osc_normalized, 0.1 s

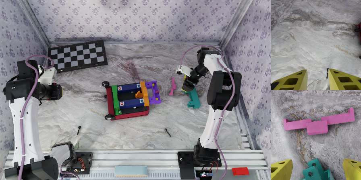R 394 -277 53, 0 39 -92, 93 -33 -14, 63. L 227 339 255, 46 0 -89, 2 -100 1, 24. Camera -170 -2 953, 50 0 -86, 0 -100 0

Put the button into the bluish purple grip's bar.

[0.001, 0.019, -0.038, 0.006, -0.008, 0.016, -0.38, 0.000, 0.000, 0.000, 0.000, 0.000, 0.000, 0.48]
